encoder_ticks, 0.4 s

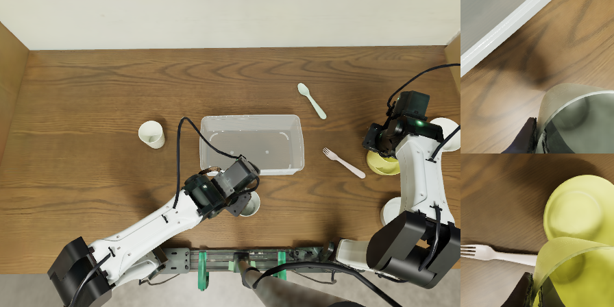R joints -20 88 69 -53 6 4, 310 -388 158, 24 -21 -95, -45 -89 8, 6. L joints -54 77 54 -45 2 -14, 177 12 136, 20 -30 -93, -63 -77 11, 7. Camera 33 30 922, 32 0 -95, -1 -100 0
1815,3048,2835,1443,2117,2098,6,1439,2921,2664,1531,2065,1890,7

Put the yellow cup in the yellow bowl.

1742,3180,2844,1582,2120,2112,0,1430,2970,2585,1639,2047,1878,0
